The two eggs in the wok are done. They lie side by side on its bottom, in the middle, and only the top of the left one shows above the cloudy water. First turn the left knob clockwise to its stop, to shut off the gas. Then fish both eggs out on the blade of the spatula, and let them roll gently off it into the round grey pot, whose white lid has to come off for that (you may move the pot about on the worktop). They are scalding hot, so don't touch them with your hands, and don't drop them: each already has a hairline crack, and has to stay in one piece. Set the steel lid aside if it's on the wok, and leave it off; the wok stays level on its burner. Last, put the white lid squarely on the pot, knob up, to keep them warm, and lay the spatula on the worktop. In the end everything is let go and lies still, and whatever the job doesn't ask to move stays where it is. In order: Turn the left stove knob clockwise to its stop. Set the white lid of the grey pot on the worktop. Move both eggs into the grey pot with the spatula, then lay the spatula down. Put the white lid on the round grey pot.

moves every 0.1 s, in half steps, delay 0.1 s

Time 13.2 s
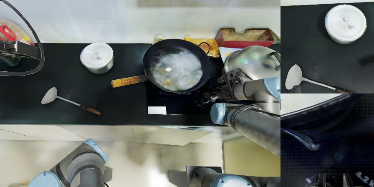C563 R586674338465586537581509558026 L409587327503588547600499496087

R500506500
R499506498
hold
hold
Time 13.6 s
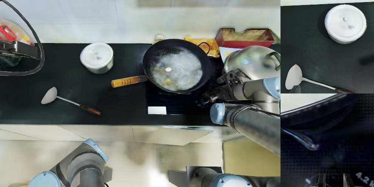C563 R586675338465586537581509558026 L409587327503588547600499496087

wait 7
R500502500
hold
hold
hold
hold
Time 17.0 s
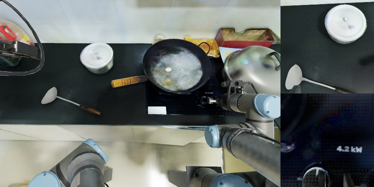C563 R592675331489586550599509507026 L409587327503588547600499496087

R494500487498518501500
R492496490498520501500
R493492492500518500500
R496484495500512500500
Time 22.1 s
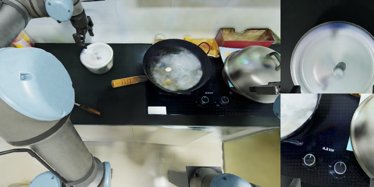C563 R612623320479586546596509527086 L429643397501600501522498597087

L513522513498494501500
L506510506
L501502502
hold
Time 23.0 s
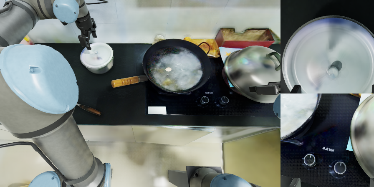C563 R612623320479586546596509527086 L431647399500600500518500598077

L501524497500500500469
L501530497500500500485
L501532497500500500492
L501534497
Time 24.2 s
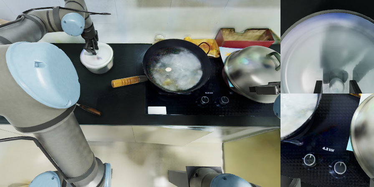C563 R612623320479586546596509527086 L431660399500600501519499598037

L500504500498500501463
L500502500498500501465
L500500500500500500480
L500500500500500500480
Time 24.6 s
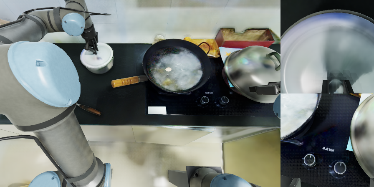C563 R612623320479586546596509527086 L431660399500600500518500598021

L502500499500500500480
L502496499
L502492499
L500476500
L498460501
L498446501
L500442500
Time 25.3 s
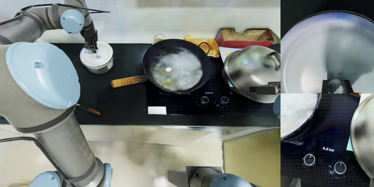C563 R612623320479586546596509527086 L432656399500600499519501598021

L499450503
L499462503
L499480503
L500490500
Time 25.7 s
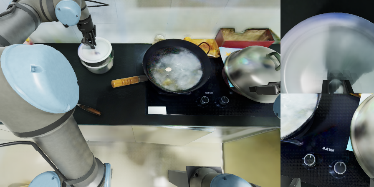C563 R612623320479586546596509527086 L432649399500600499519501598021

hold
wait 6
L463504504
L375514506
L267528497
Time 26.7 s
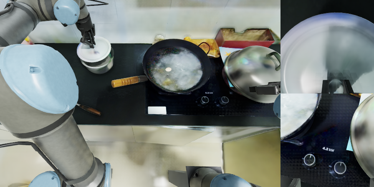C563 R612623320479586546596509527086 L428648399500600500519500598021

L201540477
L298530477
L327526467
L380518470
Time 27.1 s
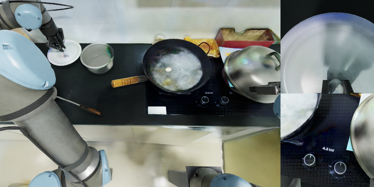C563 R612623320479586546596509527086 L386653396500600500518500598021

L396516473
L477508493
L500504500
L500504500
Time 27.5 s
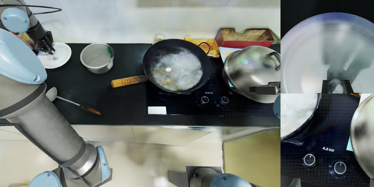C563 R612623320479586546596509527086 L372655393500600500518500598021

hold
L500504500
L500506500
L500514500
L500520500
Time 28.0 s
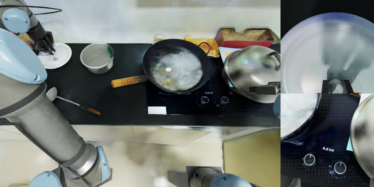C563 R612623320479586546596509527086 L372656393500600500519500598021

L500526500
L500528500
L500532500
L500532500
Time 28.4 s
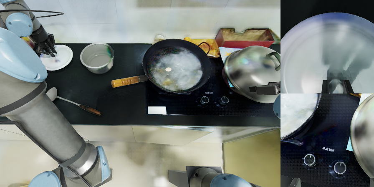C563 R612623320479586546596509527086 L372660393500600500519500598021

L500532500
L500530500
L500530500
L500530500
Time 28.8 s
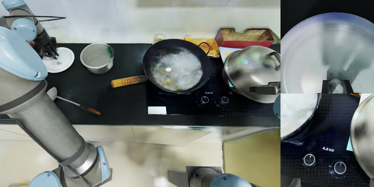C563 R612623320479586546596509527086 L372666393500600500519500598021

L499532498
L499532498
L500532500
L500530500
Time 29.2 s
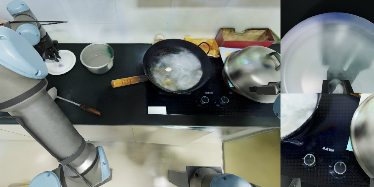C563 R612623320479586546596509527086 L372671393500600500519500598021

L500530500
L501530497
L500530500
L500530500
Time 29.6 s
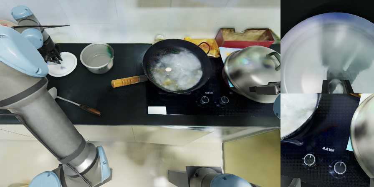C563 R612623320479586546596509527086 L372676393500600500519500598021

L500526500
L499522498
L500518500
L500516500
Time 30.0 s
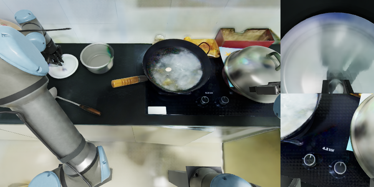C563 R612623320479586546596509527086 L372681393500600500519500598021

L500512500
L501508497
L500504500500500500519
L500502500500500500519
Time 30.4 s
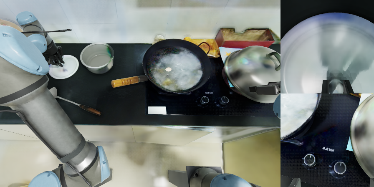C563 R612623320479586546596509527086 L372683393500600500519500598021

L500496500500500500519
L500490500500500500509
L500472500
L499456503
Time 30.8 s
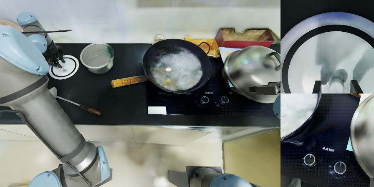C563 R612623320479586546596509527086 L372682393500600499519501598040

L499428503
L499410503
L498400501
L498406501
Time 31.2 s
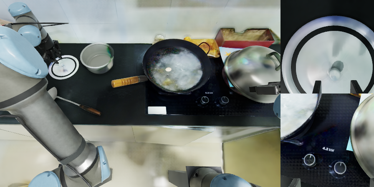C563 R612623320479586546596509527086 L372670393500600499519501598040

L500430500
L499450503
L500476500
L498486501
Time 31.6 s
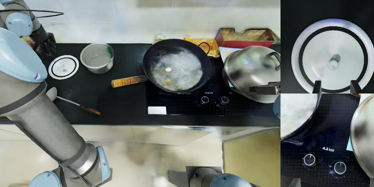C563 R612623320479586546596509527086 L372659393500600499519501598040

L500494500
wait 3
L501500497
L504508492502502506500
L509520484504504511500
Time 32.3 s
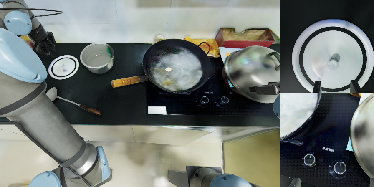C563 R612623320479586546596509527086 L372658393500600500519500598040

L516532473504506518500
L521540461505508522500
L525544449504510526500
L530544439506512530500
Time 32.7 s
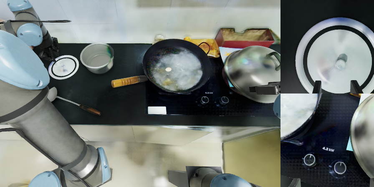C563 R612623320479586546596509527086 L375664387488599503522500597040

L535542427506512532500
L537538416509510533500
L537534403509510535500
L537524395511508534500
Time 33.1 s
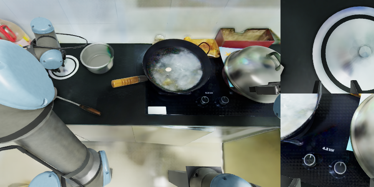C563 R612623320479586546596509527086 L381671374469595509529501596040

L536516387511508534500
L535506383511506532500
L533502384510506530500
L528496387511504526500
